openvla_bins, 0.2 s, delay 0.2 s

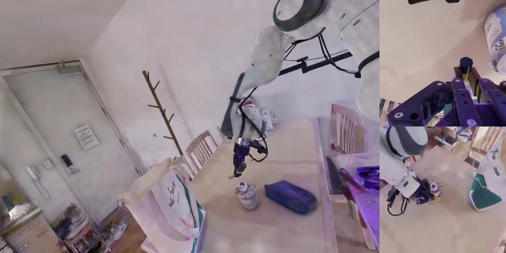R 240 241 819, -11 96 25, 0 25 -97, 15. Camera 613, -39 -89 -23

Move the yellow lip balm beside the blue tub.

140 139 140 130 133 130 0
